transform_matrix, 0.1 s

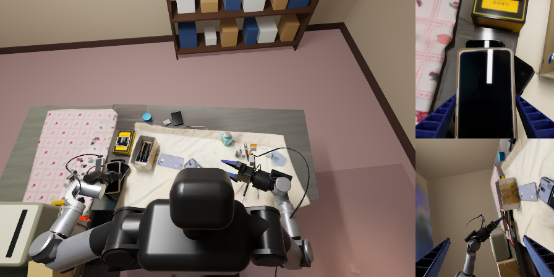R 301 -113 230, 46 88 -12, -17 -4 -98, 103. L 310 494 72, 52 6 -85, 13 -99 1, 82. Camera -27 -39 1243, 43 0 -90, 0 -100 0
right matrix: 0.869 -0.170 0.465 0.301 -0.478 -0.043 0.877 -0.113 -0.129 -0.984 -0.119 0.230; gripper: 0.103
left matrix: 0.843 0.131 0.522 0.310 0.115 -0.991 0.063 0.494 0.526 0.007 -0.850 0.072; gripper: 0.082

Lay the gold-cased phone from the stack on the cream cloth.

right matrix: 0.869 -0.169 0.465 0.301 -0.478 -0.044 0.877 -0.113 -0.128 -0.985 -0.119 0.230
left matrix: 0.840 0.128 0.528 0.313 0.111 -0.992 0.064 0.494 0.532 0.005 -0.847 0.093; gripper: 0.067
